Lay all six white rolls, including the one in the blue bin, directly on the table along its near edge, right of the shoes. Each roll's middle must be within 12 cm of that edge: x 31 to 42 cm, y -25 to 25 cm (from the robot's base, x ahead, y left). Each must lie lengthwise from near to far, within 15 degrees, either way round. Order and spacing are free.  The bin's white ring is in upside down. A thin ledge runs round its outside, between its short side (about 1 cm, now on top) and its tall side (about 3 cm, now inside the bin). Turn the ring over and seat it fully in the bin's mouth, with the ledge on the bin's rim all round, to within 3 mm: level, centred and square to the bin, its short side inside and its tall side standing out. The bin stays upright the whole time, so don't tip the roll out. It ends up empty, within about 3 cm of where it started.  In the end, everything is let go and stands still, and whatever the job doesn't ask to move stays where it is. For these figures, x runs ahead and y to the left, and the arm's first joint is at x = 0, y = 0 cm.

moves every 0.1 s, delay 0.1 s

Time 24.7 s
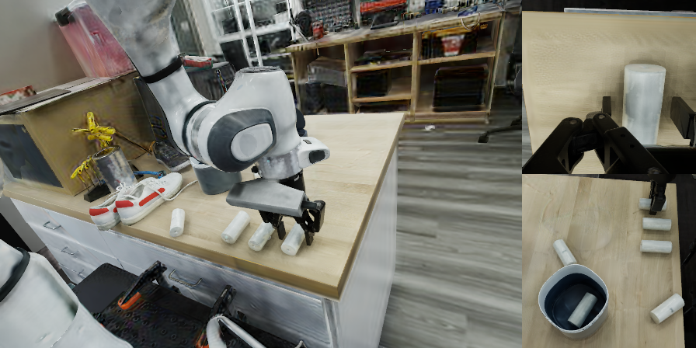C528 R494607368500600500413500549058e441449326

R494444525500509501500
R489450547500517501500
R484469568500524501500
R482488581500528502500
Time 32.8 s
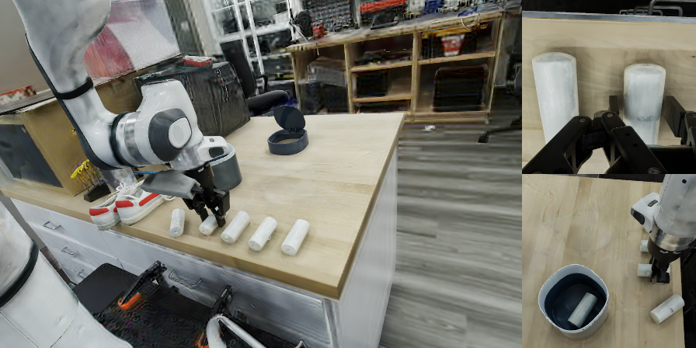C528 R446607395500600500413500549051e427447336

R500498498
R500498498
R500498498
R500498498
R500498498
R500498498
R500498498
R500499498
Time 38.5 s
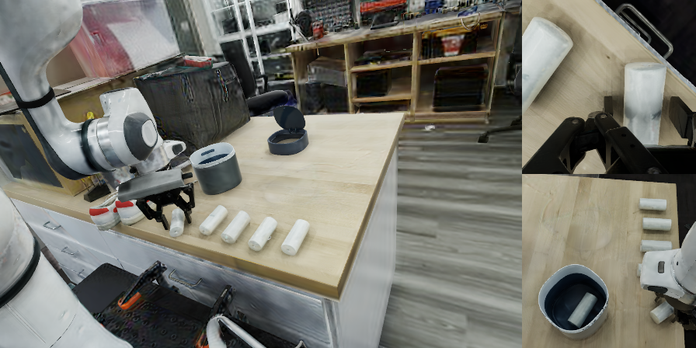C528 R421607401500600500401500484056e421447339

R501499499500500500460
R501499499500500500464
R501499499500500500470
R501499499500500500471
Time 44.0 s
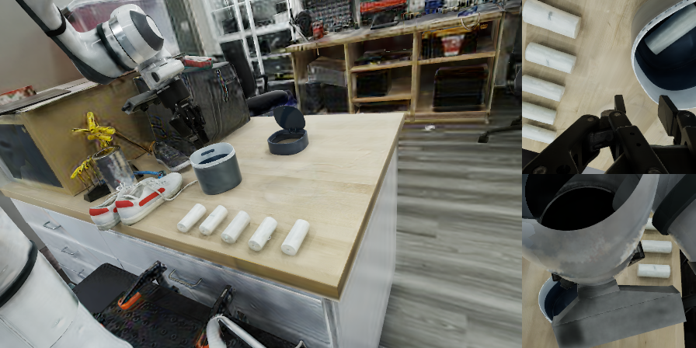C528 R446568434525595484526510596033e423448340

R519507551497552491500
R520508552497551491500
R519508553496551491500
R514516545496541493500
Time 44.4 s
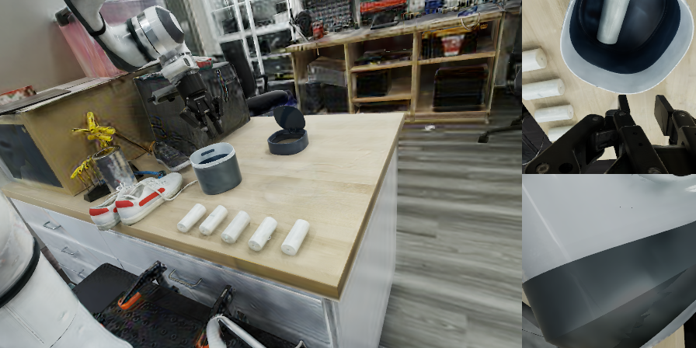C528 R452569446524593473568504573030e430458354

R508524536497532496500
R500521523497519500500
R496512512497511503500
R494501505498505504500
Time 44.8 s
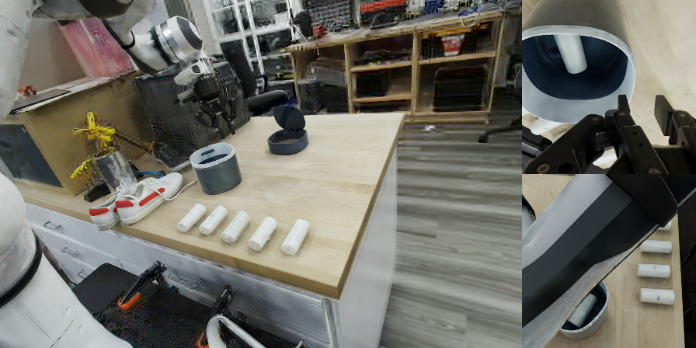C528 R458575457522591464589497545030e432473369

R493494501498503504500
R492491499498502504500
R492492498498501504500
R492495498498501504500
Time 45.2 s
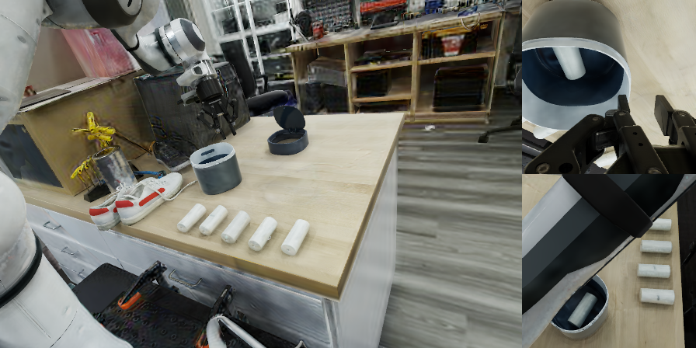C528 R458576459520590462591497541030e433477372

R495499498499500504500
R497501499499499503500
R500502499
hold
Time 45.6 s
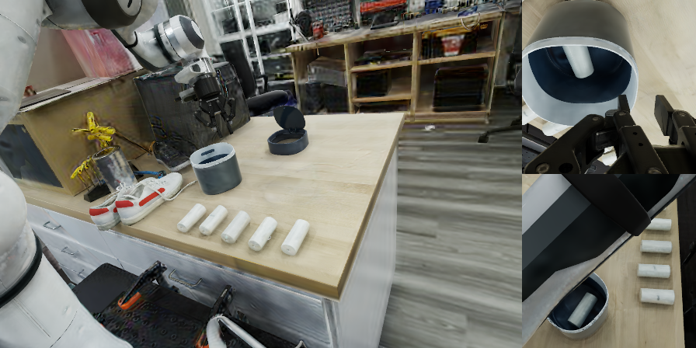C528 R456575458517590461592500539030e433477372

hold
hold
hold
hold
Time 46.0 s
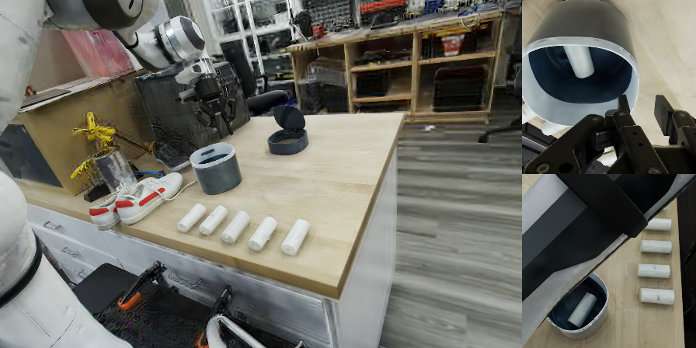C528 R456576458517590461591501541030e433477372

hold
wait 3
R501508497
R502517493
R504526490
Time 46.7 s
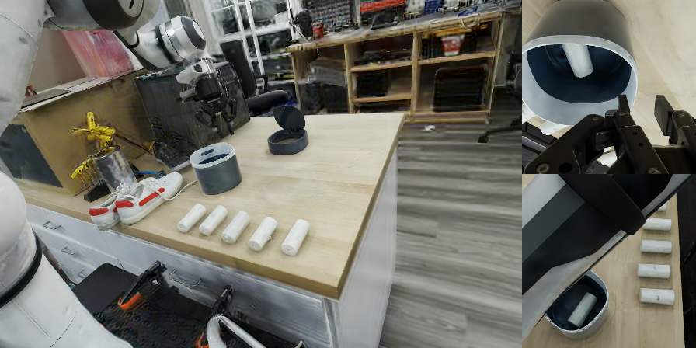C528 R456576458517590461591501540030e433477372

R506532488
R506529490e496496498
R505523491e493494499
R502514495
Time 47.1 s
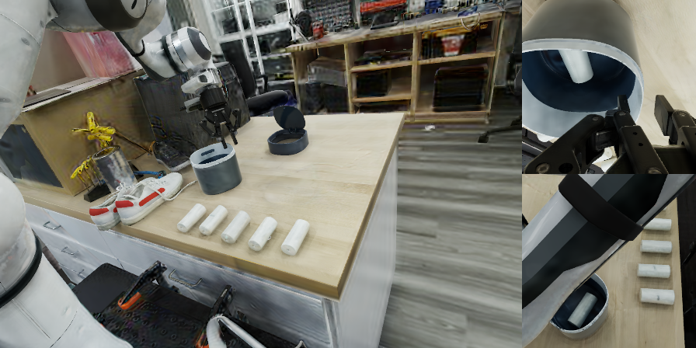C528 R458584455515590459592503540030e434478372

R500506498
R498501499
hold
R500499499502499498471
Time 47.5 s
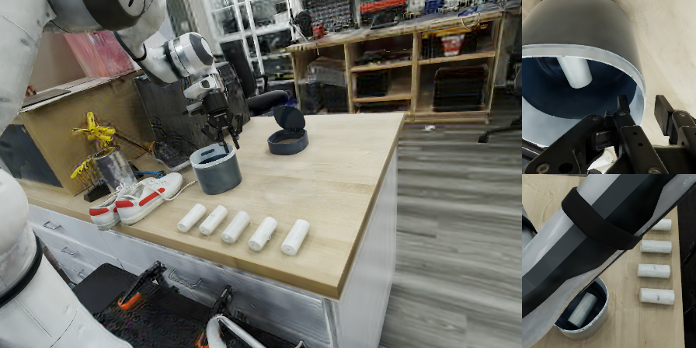C528 R458586454515590459592503540030e433478373

R500499499502499498471
R500499498502500499473
R499499497501500499483
R500498497500500499493
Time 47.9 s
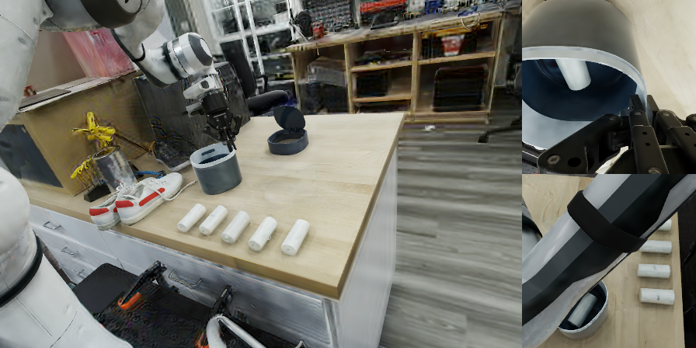C528 R458586455516591461592501540006e432477372

R500499498500500499494
R500500499500500500495
R500500500500501500495
hold
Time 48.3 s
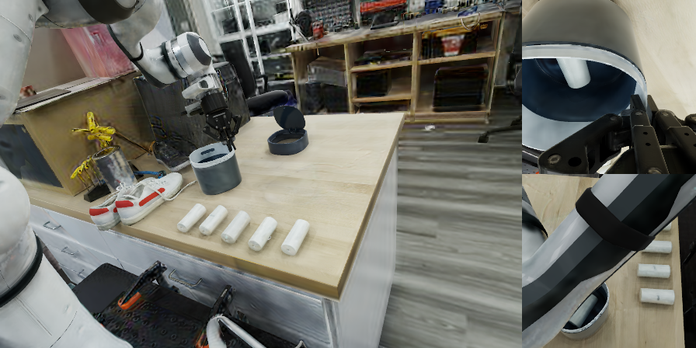C528 R458586454517591461591501541006e432476371

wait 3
R500490501
R500479501
R500468501
R500461500
R499469499e491490495
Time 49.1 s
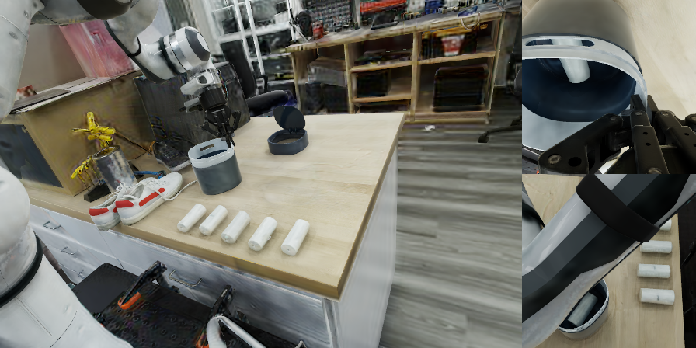C528 R458583454517591462592500540006e432475371

R499481499e492495498
R499491499
R499498498497498500495
R499500498497497501495
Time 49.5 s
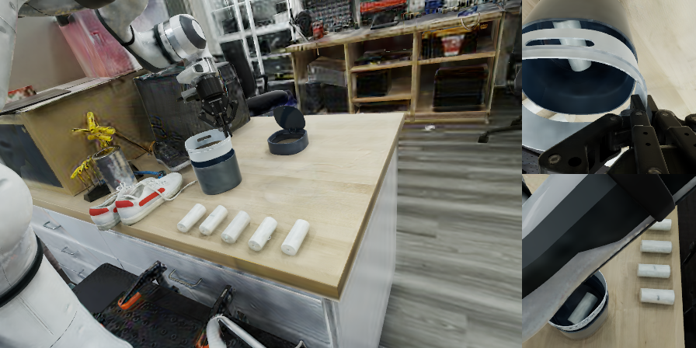C528 R458575454516591463592499538006e430471369

R499500498497498501495
R500500500
hold
R501500503
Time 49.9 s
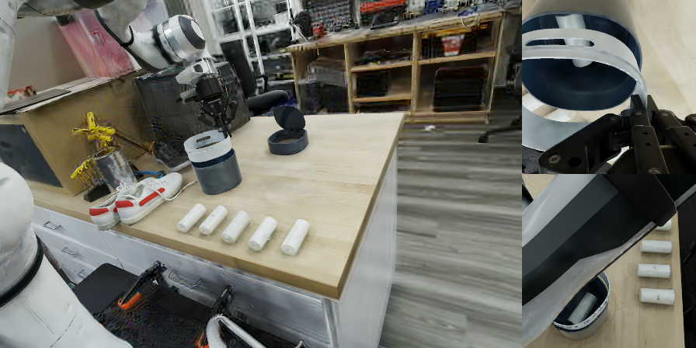C528 R458575453517591461592500539006e429471369

R500501503
R500502503
R500502502
R500501501
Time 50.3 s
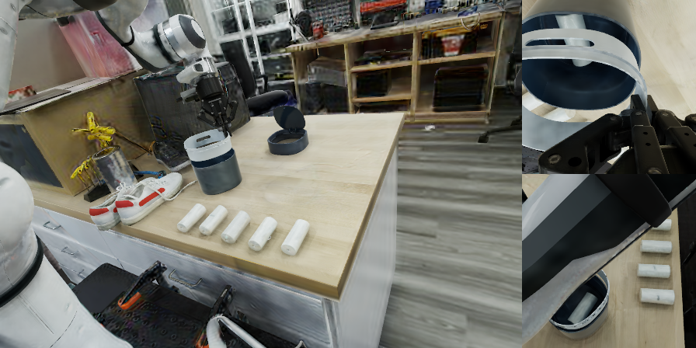C528 R458575454517590461592501540006e429472369

hold
hold
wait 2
R516489487509496507495
R532479475517492514495
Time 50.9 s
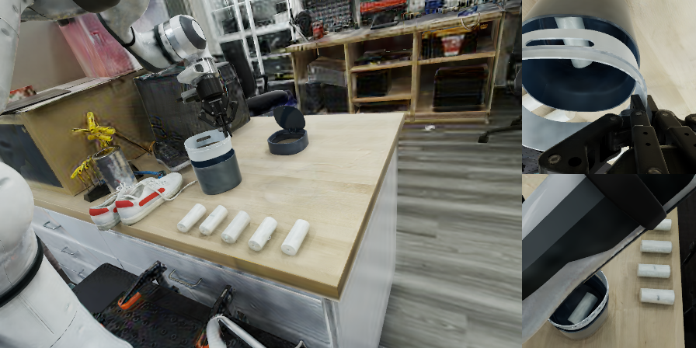C528 R458575454516590461592501540006e429473370

R547474462525488521495
R554471449530487525495
R548479444532486526495
R539490444533485525495
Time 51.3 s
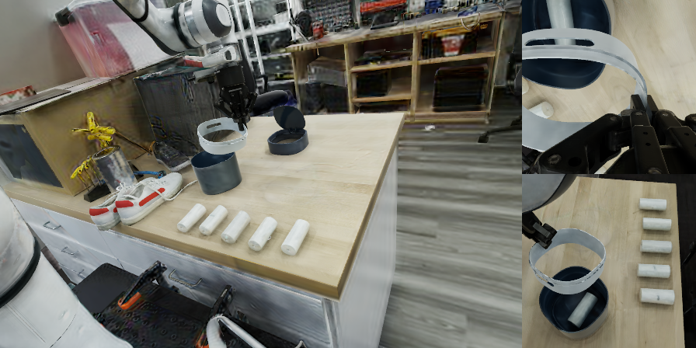C528 R471570451500598480586510550006e436462357

R531501448533484524495
R528508453533485523495
R532514456533485523495
R537517457533486523495
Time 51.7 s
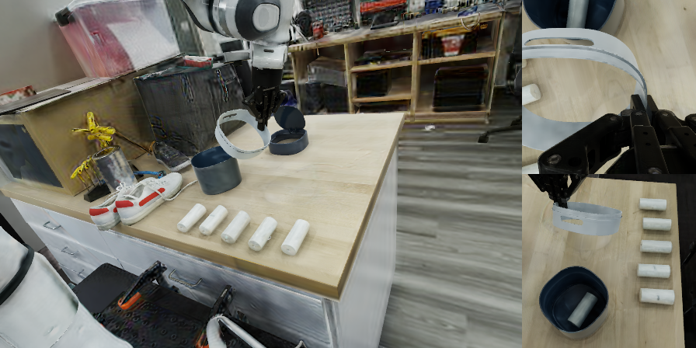C528 R486568436467593515571514569006e444455338

R542522457532486524495
R545527458531485525495
R545532465529486525495
R545537472527487524495e578578488
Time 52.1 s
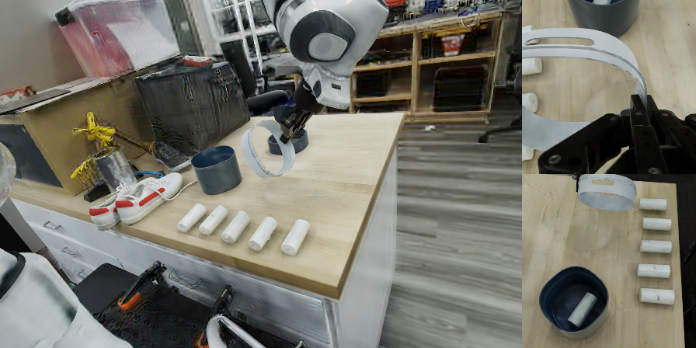C528 R498572421445576534559507580006e456459331

R532542487519492517495e561571496
R520546498512495511495
R508537506505497506495
R501524508501498503495
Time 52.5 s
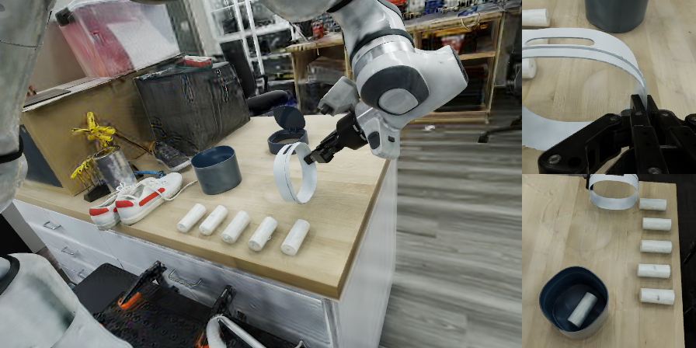C528 R509584412429555544550497586006e476478327

R500514505
R500509502
R500506499
R499504497
